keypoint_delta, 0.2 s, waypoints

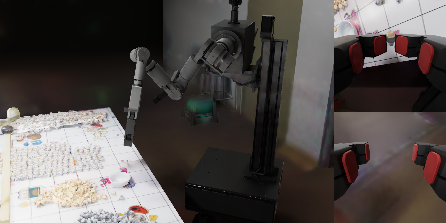R -67 896 2746, -68 68 29, 35 -5 93, 106. L -188 780 1654, -17 92 -36, -1 36 93, 3. Base. Head 52 37. Camera 855, 0 34 94, 100 0 0

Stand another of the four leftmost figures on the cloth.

R500500500 L509495514486486470476483483 B500500500 E499500
